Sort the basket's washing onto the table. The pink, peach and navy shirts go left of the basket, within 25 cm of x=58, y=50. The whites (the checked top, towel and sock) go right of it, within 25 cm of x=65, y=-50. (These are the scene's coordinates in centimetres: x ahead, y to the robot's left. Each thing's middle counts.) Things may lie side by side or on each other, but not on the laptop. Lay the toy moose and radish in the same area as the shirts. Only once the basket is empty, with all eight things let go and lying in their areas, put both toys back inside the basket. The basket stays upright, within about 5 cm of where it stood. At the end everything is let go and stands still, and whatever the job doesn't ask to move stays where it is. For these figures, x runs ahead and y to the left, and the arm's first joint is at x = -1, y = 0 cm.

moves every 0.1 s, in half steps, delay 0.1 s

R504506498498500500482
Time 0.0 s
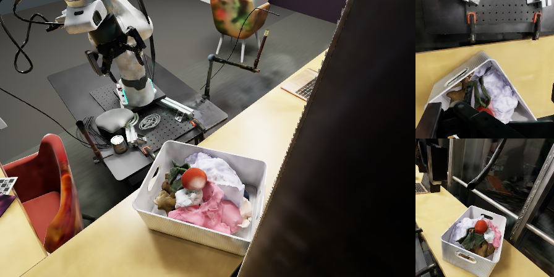C548 R444600399518598509572480566088e391530506

R506510494498500500482
R523536483488496498484
R539560469480494495495
R561598454466488495500
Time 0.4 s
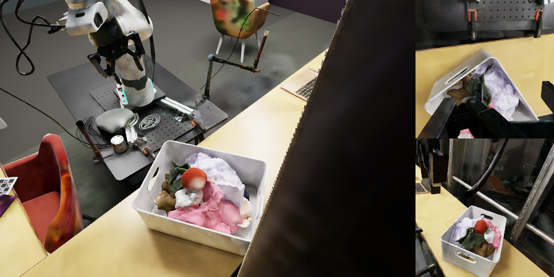C548 R446604397520598505572482567070e391530505

R578626446458482495500
R588648439450478496500
R592658435444478498500
R590660435446478500500
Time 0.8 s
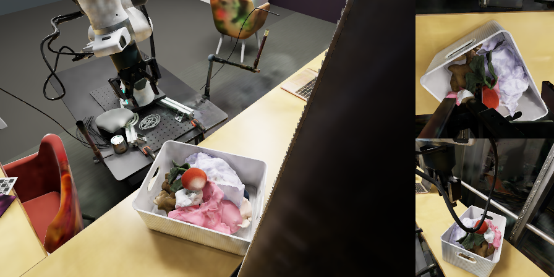C548 R459622387524596483566497575070e395529501

R590658435448478500500
R578636440460482503500
R566618442468486505500
R545582453480490505500
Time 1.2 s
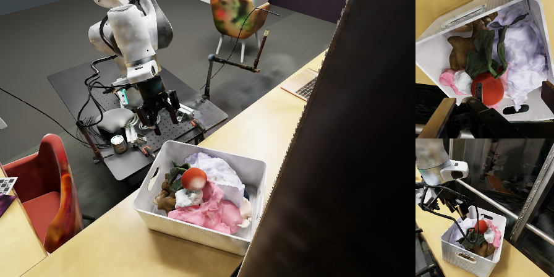C548 R471643380527589463561514578070e405526488

R531554463488492504500
R519526473494494504500
R511506476
R505496480
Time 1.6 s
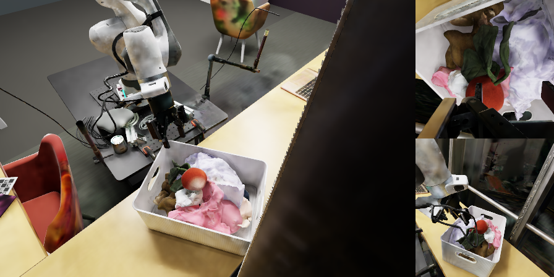C548 R475650377526588461559518579070e413526479

R502494484
R502496488
R500496488
R500498490
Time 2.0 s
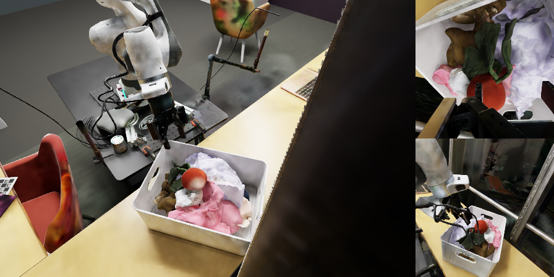C548 R475650376526588460558519579070e414526478

R500500492
R502502496
hold
hold
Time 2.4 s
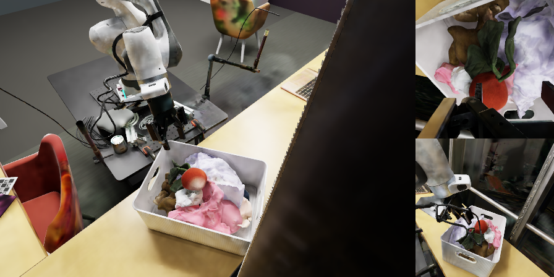C548 R475650375526588460558519580070e414526478

hold
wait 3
R502502500
R502508498
R508528488
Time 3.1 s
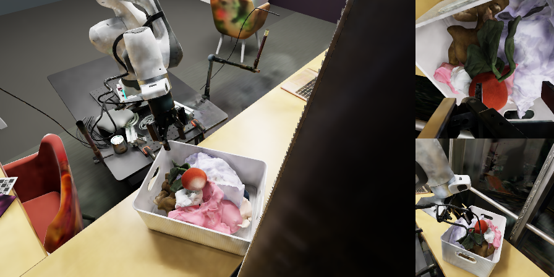C548 R476650375526588460558519579070e416526476

R513546478
R515554468500502502500
R517552469
R517540474
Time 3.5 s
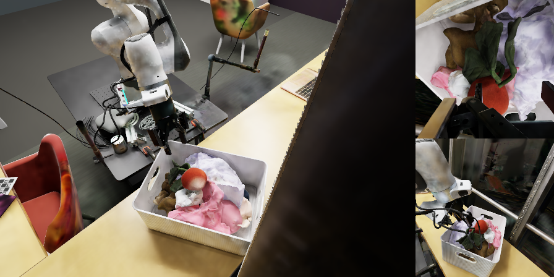C548 R477656373527588460559518579070e421527472

R517546469
R515540472
R513548466
R513558458
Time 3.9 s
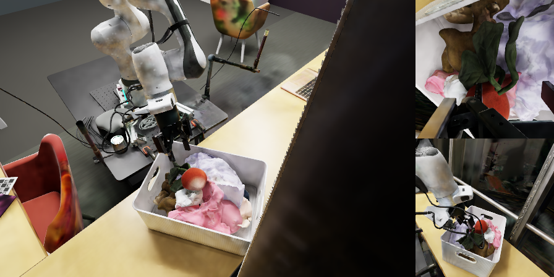C548 R479662371526588460559519579070e431530467

R515556456
R515552456
R513544458
R513536462
